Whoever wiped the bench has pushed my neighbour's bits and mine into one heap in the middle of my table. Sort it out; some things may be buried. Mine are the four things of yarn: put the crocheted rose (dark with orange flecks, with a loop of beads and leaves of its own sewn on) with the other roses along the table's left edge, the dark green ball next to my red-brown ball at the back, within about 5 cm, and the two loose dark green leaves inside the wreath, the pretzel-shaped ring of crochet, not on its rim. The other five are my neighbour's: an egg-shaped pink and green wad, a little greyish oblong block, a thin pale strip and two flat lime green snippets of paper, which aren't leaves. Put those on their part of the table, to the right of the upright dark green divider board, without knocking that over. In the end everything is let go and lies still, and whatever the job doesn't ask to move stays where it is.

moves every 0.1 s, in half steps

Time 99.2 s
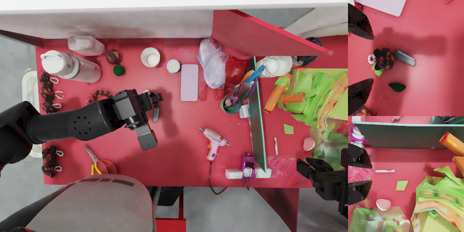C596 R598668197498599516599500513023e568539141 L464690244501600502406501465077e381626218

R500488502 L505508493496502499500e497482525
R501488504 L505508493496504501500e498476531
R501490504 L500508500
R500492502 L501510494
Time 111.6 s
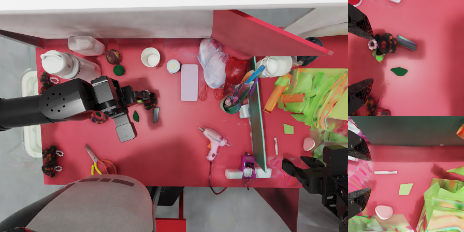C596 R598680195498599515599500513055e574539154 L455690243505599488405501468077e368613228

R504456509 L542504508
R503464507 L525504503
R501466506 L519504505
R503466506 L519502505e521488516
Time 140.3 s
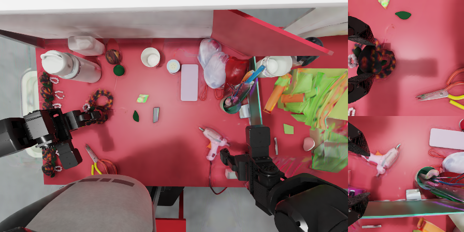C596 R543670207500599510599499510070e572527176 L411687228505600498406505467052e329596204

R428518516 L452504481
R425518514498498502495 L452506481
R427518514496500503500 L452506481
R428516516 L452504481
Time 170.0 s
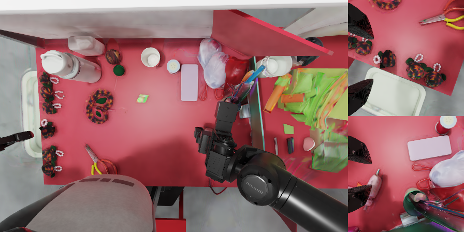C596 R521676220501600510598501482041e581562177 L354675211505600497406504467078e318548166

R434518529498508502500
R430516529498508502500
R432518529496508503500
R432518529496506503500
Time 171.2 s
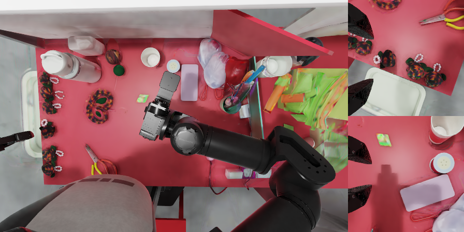C596 R481687237500600504594501465041e561608203 L354675211505600497406504467078e318548166

R436518526496508501500
R436518526498508500500e442524550
R442518525498506500500e448512550
R463512517
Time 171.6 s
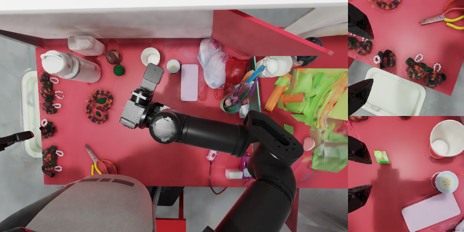C596 R467690242500600502592501460041e548614213 L354675211505600497406504467078e318548166

R470510514498504500500
R472510511
R472508511498504500500e474492535
R479508510e481484538
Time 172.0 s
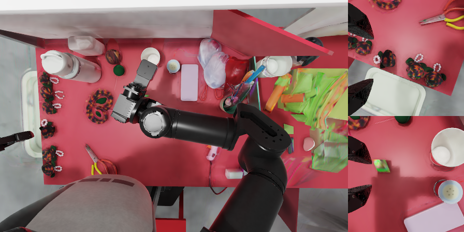C596 R462692244499600500590501457041e543615217 L354675211505600497406504467078e318548166

R484506511
R487506507500502498500
R489504504
R491504504e491480528
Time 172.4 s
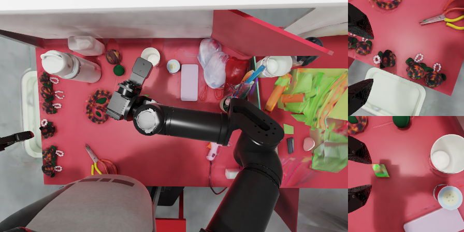C596 R459693246500600500590500456041e540614221 L354675211505600497406504467078e318548166

R491504504e494474532
R493502507
R493504505500502500500
R496504503
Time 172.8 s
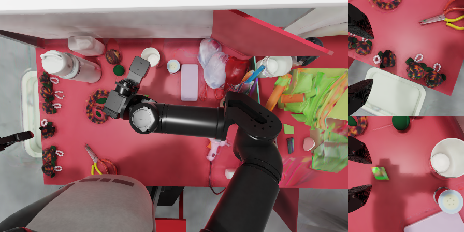C596 R457693247500600500589500455041e538612225 L354675211505600497406504467078e318548166

Re499482518
Re499482518
hold
hold
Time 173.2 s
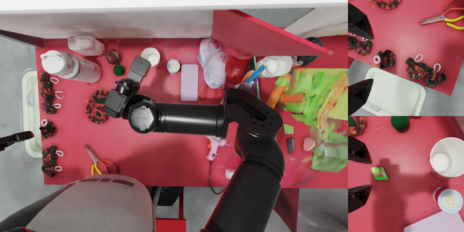C596 R457694247500600500589500455041e538610226 L354675211505600497406504467078e318548166

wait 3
R498524498
R498546498
R501552496
R501542496
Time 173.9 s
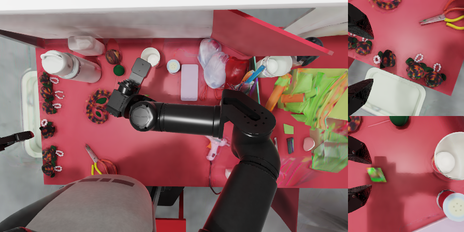C596 R456701247500600500589501455041e536612226 L354675211505600497406504467078e318548166

R502532498e492496510
R504526497e494492511
R505520503
R502516502
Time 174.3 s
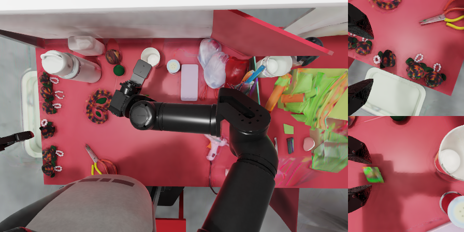C596 R456706247500600500589500455041e535611227 L354675211505600497406504467078e318548166

R502514500
R502514498
R504514499
R502514500e496492509
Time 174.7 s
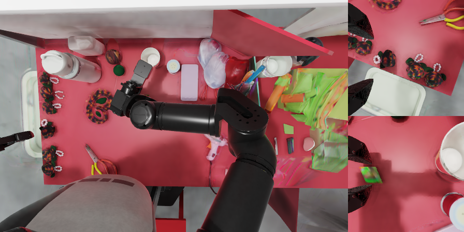C596 R456708247500600500589500455041e534612227 L354675211505600497406504467078e318548166

R502514500e496492509
R502506502
R504502501500500500460
R504502501500500500460
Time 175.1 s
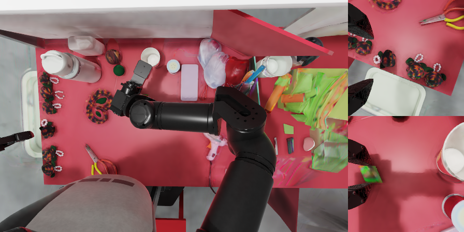C596 R456709247499600500589501455033e534611228 L354675211505600497406504467078e318548166

R506504499500500498467
R506504499500500498467
R506504499500500498467
R506504499
R504504499
R504504499
R506504499
R506504499
R504504499
R504504499
R506504499
R506504499
R504504499
R504504499
R506504499
R506504499
R504488499
R504470499
R517436493
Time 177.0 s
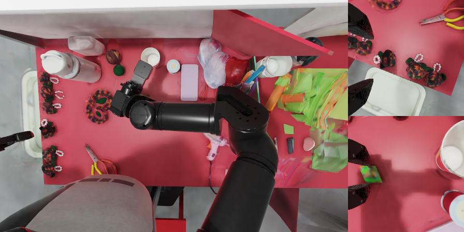C596 R458705246501600499590499455033e536609228 L354675211505600497406504467078e318548166

R530410488
R555412479
R568422471
R579430465
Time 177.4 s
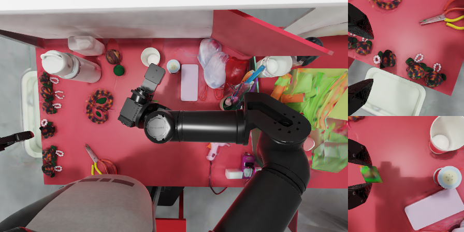C596 R470690240501600500589499455033e549602224 L354675211505600497406504467078e318548166

R575430466
R543456482e549458479
R510482498e516478497
R496496503
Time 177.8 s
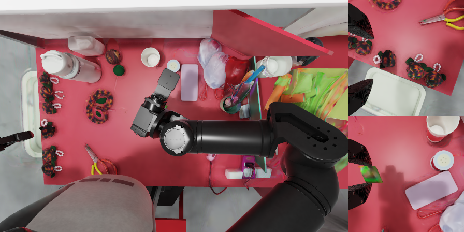C596 R478683237501600500589499455033e559595220 L354675211505600497406504467078e318548166

R496496501
R496496501
R496496501
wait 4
R536474487504494501490
R574448472508488500490
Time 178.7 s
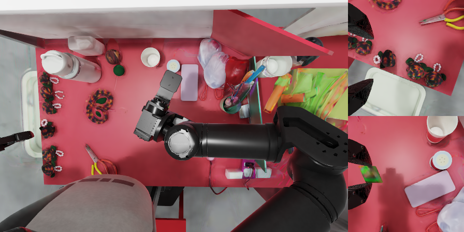C596 R482679235500600502591501458033e563591216 L354675211505600497406504467078e318548166

R591442465510488498490
R587444463510486498490
R577460467508488499490
R570472473506492499490
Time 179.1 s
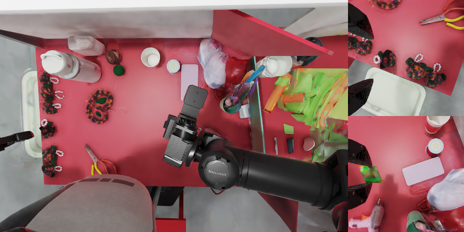C596 R499669228500600509594503467033e577578197 L354675211505600497406504467078e318548166

R564480474506492497490
R564486474506492497490
R566492471506492499490
R568494473506494499490
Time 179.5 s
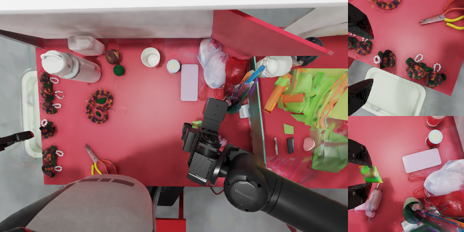C596 R512666223500599513596503474033e581567177 L354675211505600497406504467078e318548166

R570496471506494497490
R570496471506492497490
R568496471504492499490
R571498475506494499490e478434427
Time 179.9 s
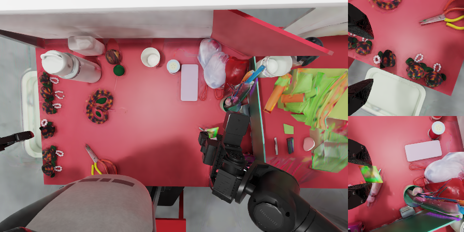C596 R524665218499598518598505480033e579557158 L354675211505600497406504467078e318548166

R574498474506494497490e471432434
R573498466503492495490
R572498470505492495490
R574498470506492497490
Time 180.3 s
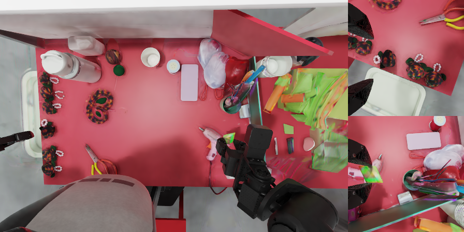C596 R538665213499597523599504488033e572545145 L354675211505600497406504467078e318548166

R571498468504494497490
R573498468504494497490
R569500467504494499490e463458468
R571500464504494497490e467460476
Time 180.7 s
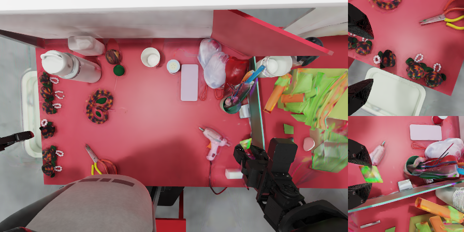C596 R550664209498596527600504493033e566538137 L354675211505600497406504467078e318548166

R571500464502494498490
R573500468504494497490
R574500472506494497490
R572500472504494497490
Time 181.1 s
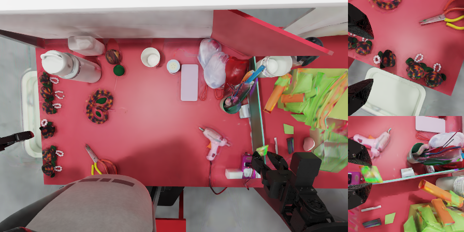C596 R565664203497595531600503500033e560534132 L354675211505600497406504467078e318548166

R573500478504494499490
R574500480504494499490
R574510482506492497490
R575518486507490497490e514512510
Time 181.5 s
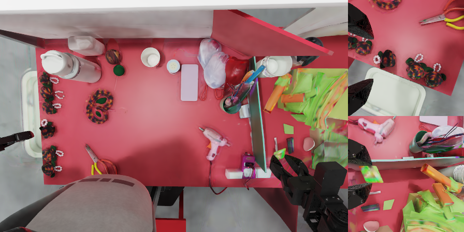C596 R579664201496593536600501508033e560535131 L354675211505600497406504467078e318548166

R569522487506492499490e519516515
R553540492
R542558504500498500490
R531560514
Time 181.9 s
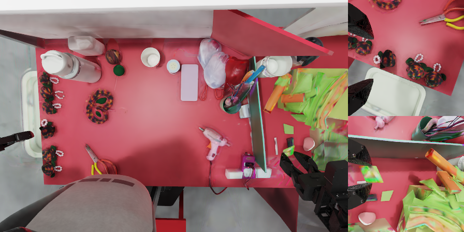C596 R589673202495593537599501511033e566541135 L354675211505600497406504467078e318548166

R525564514
R516566519500498500490
R512566518
R513568516500500498490
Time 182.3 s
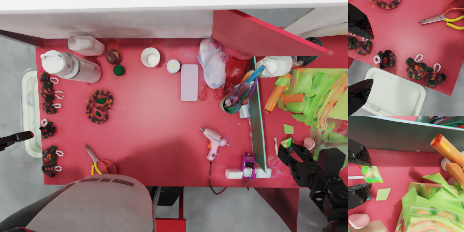C596 R593685206495592538599500512033e573551142 L354675211505600497406504467078e318548166

R512570518502500498490
R508568519e529544558
R505568517e528542564
R501572514
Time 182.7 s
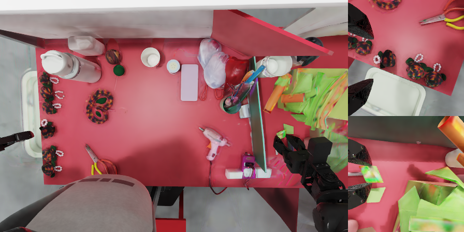C596 R594699212495592539599500513033e578560153 L354675211505600497406504467078e318548166

R499566514
R501540508
R504518497
R505506493498500500516
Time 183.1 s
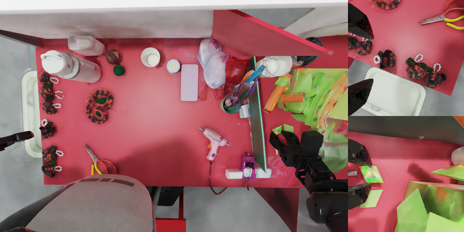C596 R594706214495592539599500513033e580566160 L354675211505600497406504467078e318548166

R501502496498500500516
R502500498500500500514
R502500498500500500506
R501502496
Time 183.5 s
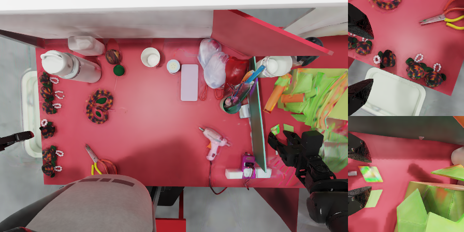C596 R594706214495592539599500513048e580565160 L354675211505600497406504467078e318548166

R501502496
hold
hold
R503464485
R505428471
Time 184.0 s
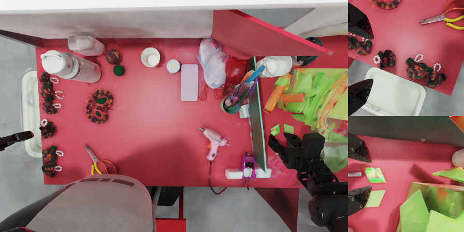C596 R594702211494592538599501513048e578562156 L354675211505600497406504467078e318548166

R514400467
R513392469
R516388466e463412452
R516388464e460410463
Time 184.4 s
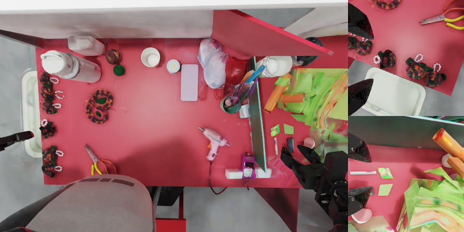C596 R596683204494592539599501513048e573549143 L354675211505600497406504467078e318548166

R516394464
R516398464
R510440480
R505480495
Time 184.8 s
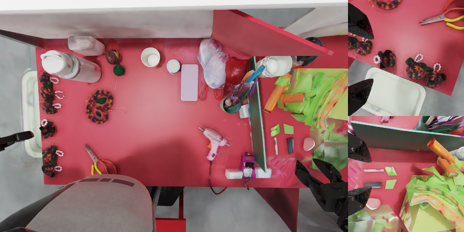C596 R599665198495592539599500513048e564536137 L354675211505600497406504467078e318548166

R496498503
hold
hold
hold
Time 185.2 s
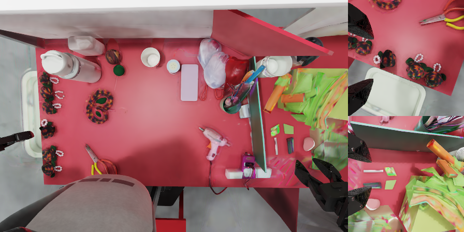C596 R599665198495592538599500513048e564536137 L354675211505600497406504467078e318548166

hold
hold
hold
hold
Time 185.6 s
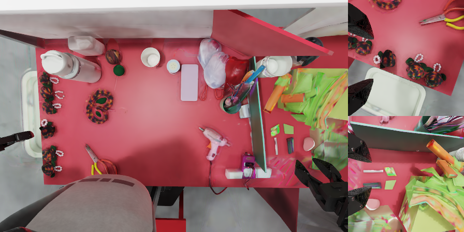C596 R599665198495592538599500513048e564535137 L354675211505600497406504467078e318548166

hold
hold
hold
hold
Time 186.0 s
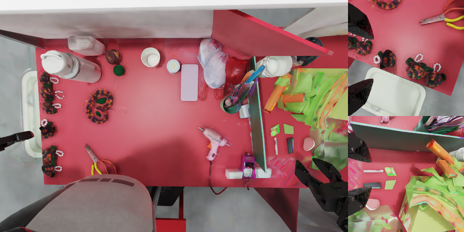C596 R599665198495592538599500513048e564535137 L354675211505600497406504467078e318548166

done
